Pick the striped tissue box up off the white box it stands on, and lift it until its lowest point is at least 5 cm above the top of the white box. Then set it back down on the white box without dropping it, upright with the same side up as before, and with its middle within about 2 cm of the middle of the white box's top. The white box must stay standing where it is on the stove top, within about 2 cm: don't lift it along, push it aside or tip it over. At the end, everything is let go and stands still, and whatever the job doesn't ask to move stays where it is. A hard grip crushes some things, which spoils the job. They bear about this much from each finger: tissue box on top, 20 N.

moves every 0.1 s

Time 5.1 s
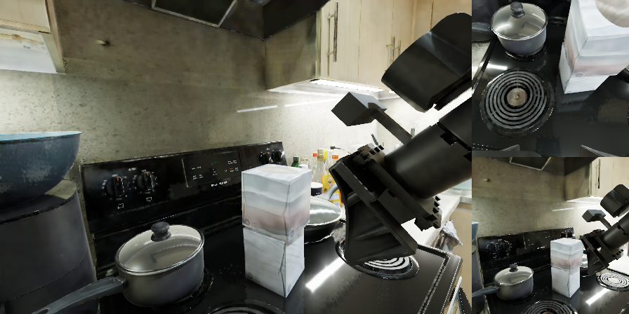C509 R538540313450568553572498570074

R497490508501500501500
R493481516502499502500
R489469530503499503500
R486471537501498502500
R483475543500496501500
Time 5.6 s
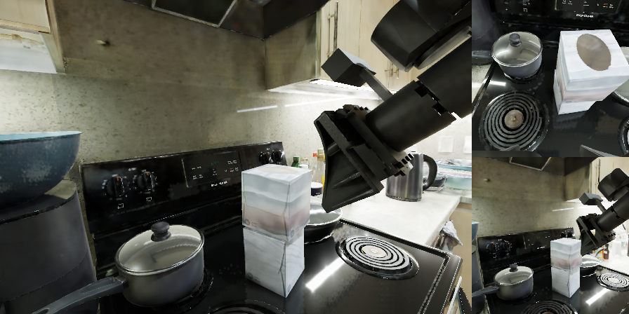C509 R534526324446561558573498569074

R481477545501495502500
R481484543501495502500
R483493536500495501500
R485500529498495500500
R489506522497496499500
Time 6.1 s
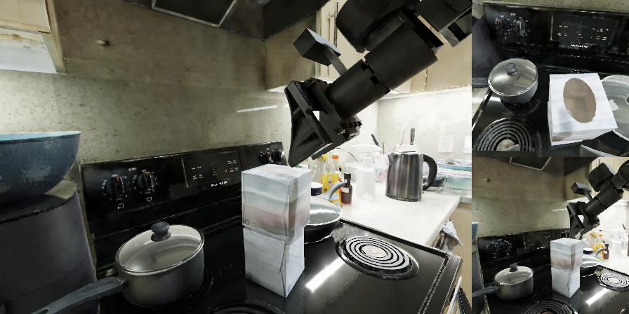C509 R527515340441555560571499571074

R491509520497497498500
R492511518497497498500
R493512517498498498500
R495514515497498498500
R495515513497498498500
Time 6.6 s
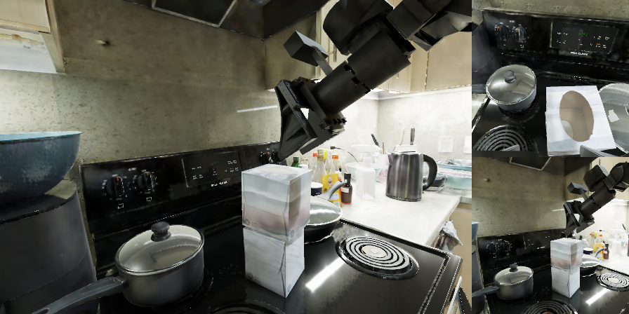C509 R524514346440553559570499572074

R495514513497498498500
R495514512497498498500
R496514512497499498500
R497515511497499498500
R498516509497499498500
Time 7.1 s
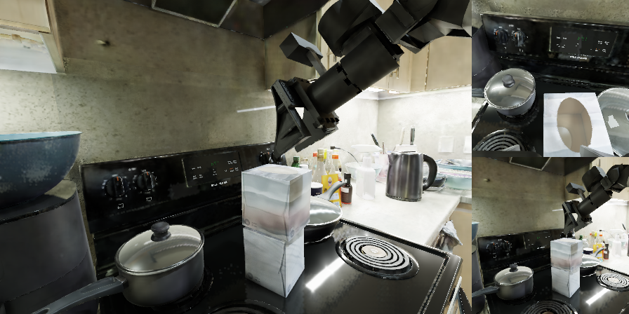C509 R523513349439552559569499572074

R498517507497499498500
R498516506497499498500
R498516506497499498500
R498517506497499497500
R499517506497499497500
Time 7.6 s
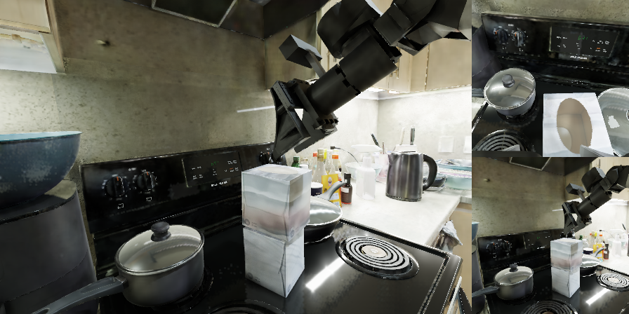C509 R523514349439553559569499572074

R499515505497499498500
R500509503
R500504500
R500502499
R500502499
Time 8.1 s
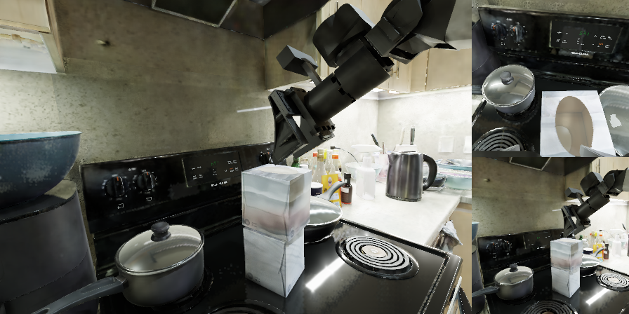C509 R523517351439554557568500573074

R500502499
R500502499
R500502499
R500502499
R500502500
R500502500
R500502500
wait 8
R491509507500500500495
R483518515500499500495
R482518516
R482518515499500499493
R482510512501500500493
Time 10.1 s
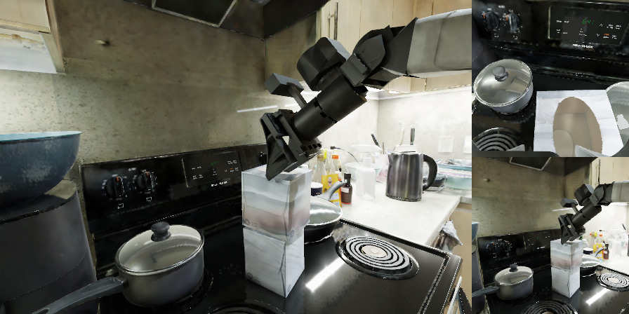C509 R519527356440558555568501573061

R481501513503500502494
R482494512505500503500
R486489510505500503500
R488489508505501503493
R489488508504501503493
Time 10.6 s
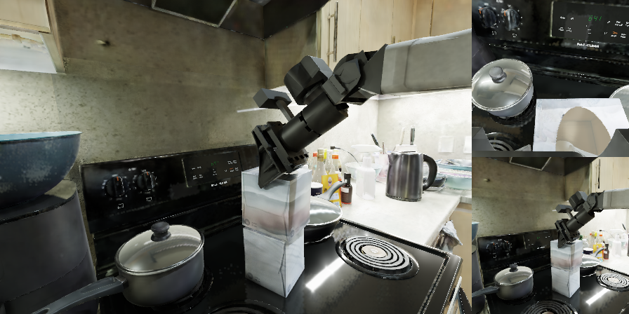C509 R514531359439558554567501574047

R489490507504501503496
R489492507503501502500
R489492507503501502500
R488491507504501502500
R491490505504501503500
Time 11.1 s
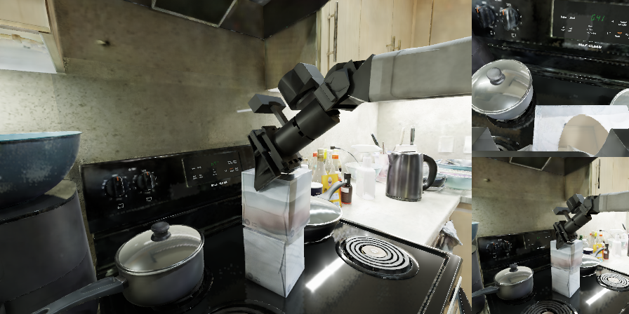C509 R512533361439558554567501574043

R493487504504501503500
R495486502503501503500
R495488502503501502500
R495488502503501502500
R496487502503502502500
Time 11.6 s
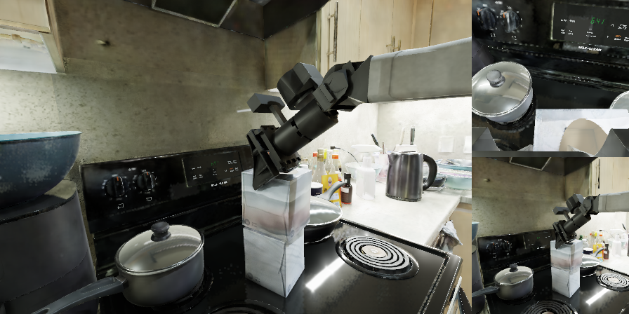C509 R511532362439557555567500574043

R496489501502501502500
R497492501
R499496501
hold
hold
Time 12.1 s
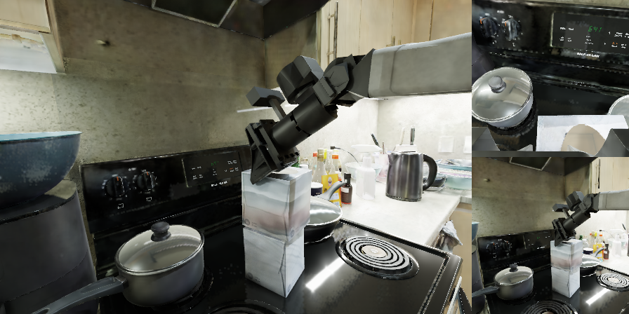C509 R510530362438555556567500574043

hold
hold
hold
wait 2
R500500500500500500495
R500500500500500500495
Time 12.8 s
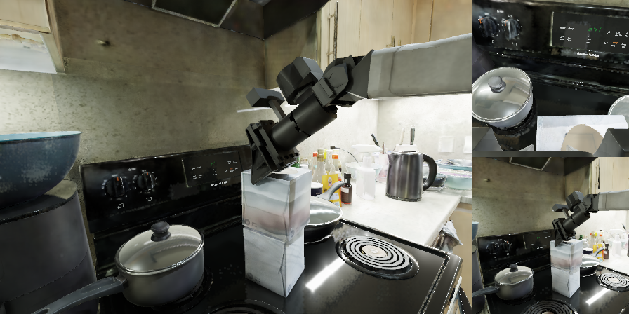C509 R510530362438555556567500574038

R500500500500500500493
R500500500500500500493
R500500500500500500495
R500500500500500500493
R500500500500500500495
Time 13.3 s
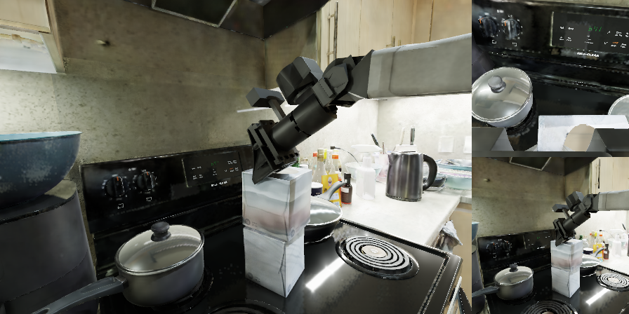C509 R510530362438555556568500574028

R500500500500500500493
R500500500500500500506
hold
R501491499
R502482497
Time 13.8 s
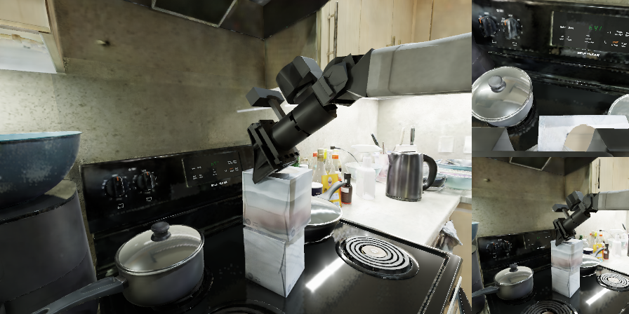C509 R510529362439556556568501574028

R506467492
R509456488
R510456488503500502500
R508461490503500502500
R506480494
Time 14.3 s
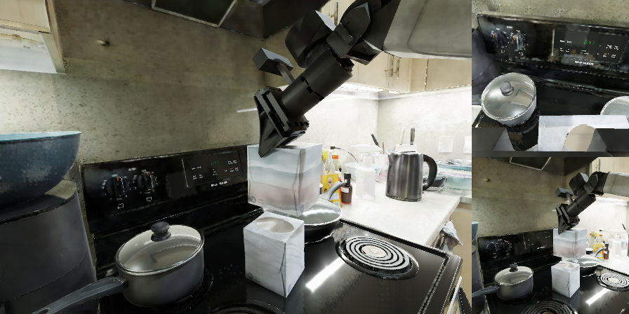C509 R514513357438555556568500574028

R502492499
R501502500
R501505500
R501503500
hold
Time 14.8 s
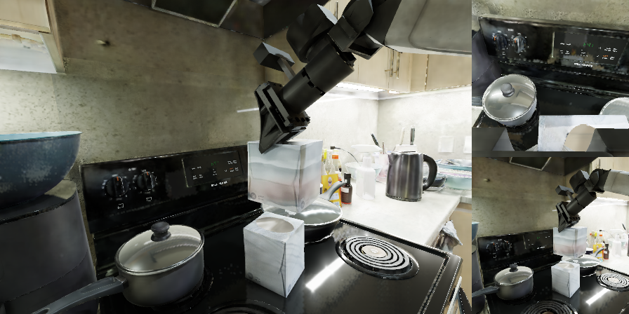C509 R514513357438555556568500574028

hold
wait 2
R495509506
R488519512
R490520511
R491532509497500497500
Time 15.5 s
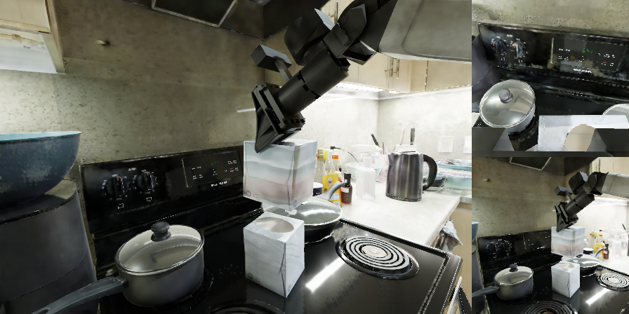C509 R512513360437552558568500574028

R490535508496500497500
R490534508497500497500
R492530505497500497500
R495528502497500498500
R497525501498500498500
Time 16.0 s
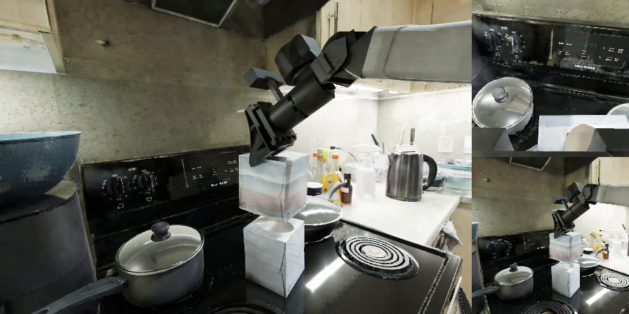C509 R509522364438553557568500574028

R499523498497500498500
R500515497
R500509496
R501508495
R502507494
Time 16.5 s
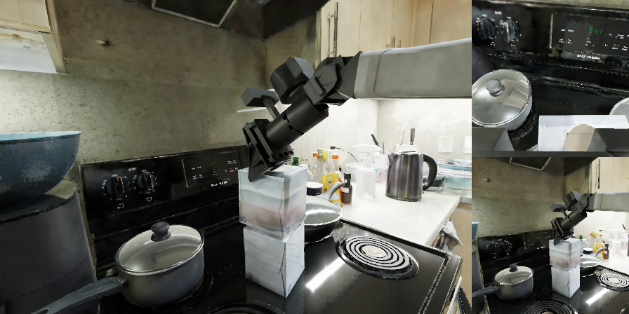C509 R508530365439556556568500574028

R502501494
R503498492
R503498493
R503498493
R503498493
R503498493
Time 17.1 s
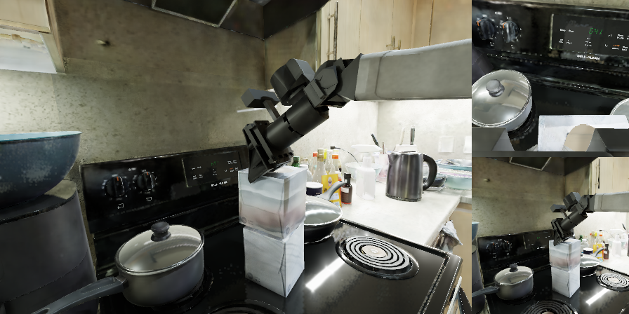C509 R508530364438555556568500574028

R503498494
R502498495
R501498497
R500498498
R500498499
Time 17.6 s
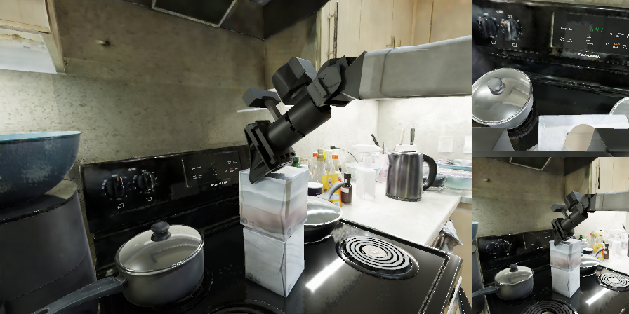C509 R509530363439556556568500574028

R500498499
R500498500
R500498500
R500498500
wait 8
R500499500500500500525
R500499500500500500525
R500499500500500500515
hold
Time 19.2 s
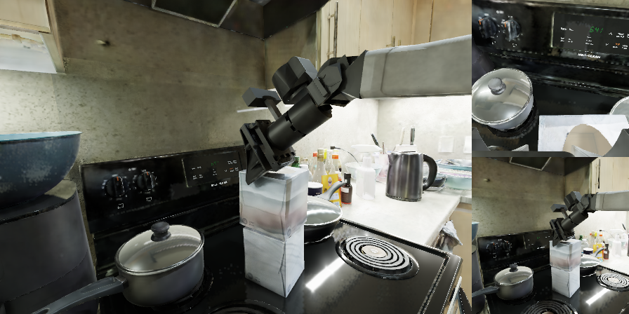C509 R509530363439555556568500574052

hold
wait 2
R503485498500500500509
R505470496501500500509
R511450492503500502518
R515445489504500503512
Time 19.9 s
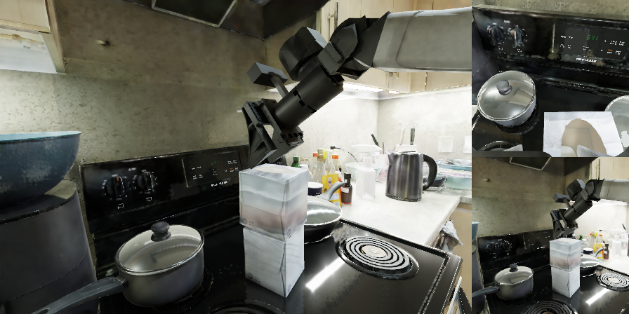C509 R512518358439556556568500574072

R511471494501500501507
R504489502
R500504507
R499511508
R499512508
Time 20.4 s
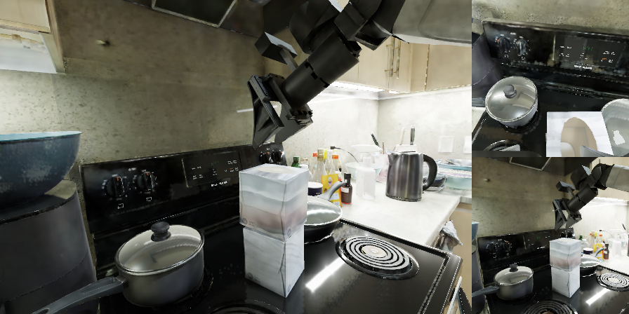C509 R514509355438553557568500574074

R499511509
R498512509
R499511507
R499509504
R499504501
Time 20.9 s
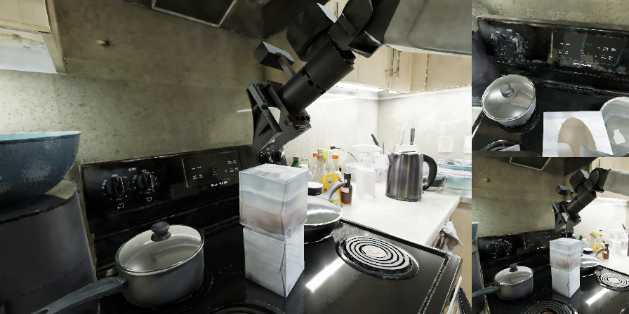C509 R514512357439555557568500573074

hold
hold
hold
hold
hold
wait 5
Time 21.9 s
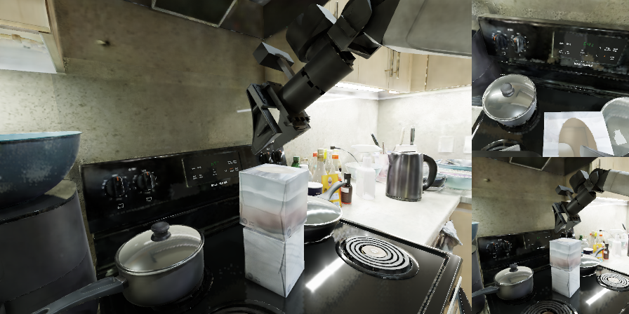C509 R514513357438555556568500574074

hold
hold
hold
hold
hold
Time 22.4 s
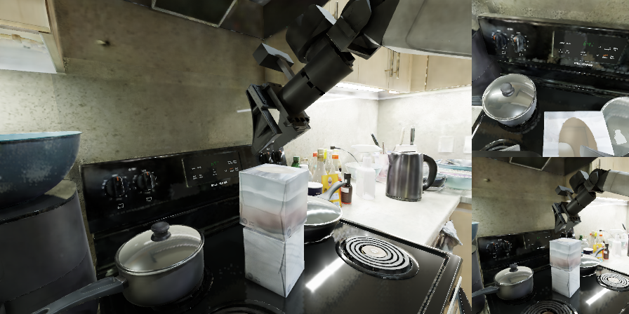C509 R514513357438555556568500574074

done
